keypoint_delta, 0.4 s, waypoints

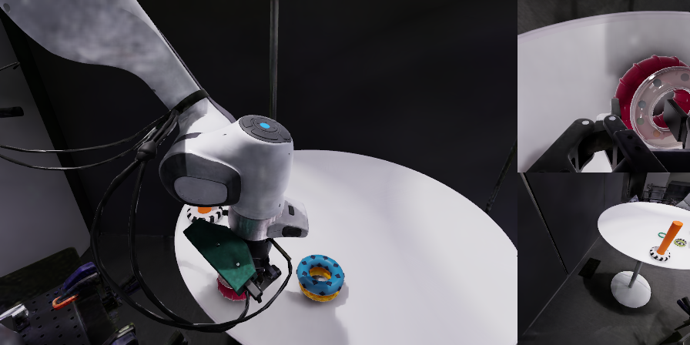R -33 452 373, -12 99 12, -68 -17 71, 46. Camera 494, -1 48 88, 100 2 0

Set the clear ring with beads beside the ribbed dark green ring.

R500500501471492532535508466
